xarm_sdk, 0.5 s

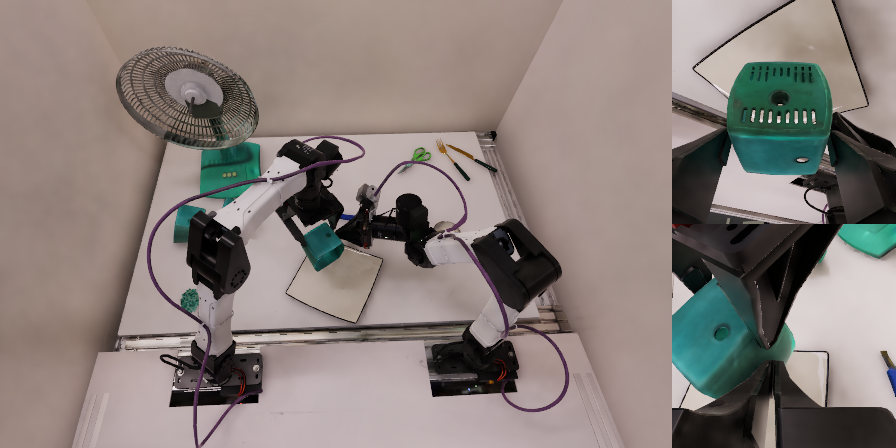R 295 6 149, 26 96 -14, 95 -28 -12, 0. L 283 64 175, 8 4 -100, 54 -84 1, 78. Camera -210 42 964, 55 -3 -84, -5 -100 0
right.set_servo_cartesian([294.9, 6.1, 148.8, -138.7, -79.3, 32.9])
right.set_gripper_position(0)
left.set_servo_cartesian([282.6, 63.7, 174.7, 179.2, -5.3, 33.0])
left.set_gripper_position(801)

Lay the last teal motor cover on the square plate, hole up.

right.set_servo_cartesian([267.0, -6.9, 116.1, -143.2, -79.4, 46.4])
left.set_servo_cartesian([266.3, 49.8, 133.7, 180.1, 15.8, 46.0])
left.set_gripper_position(564)
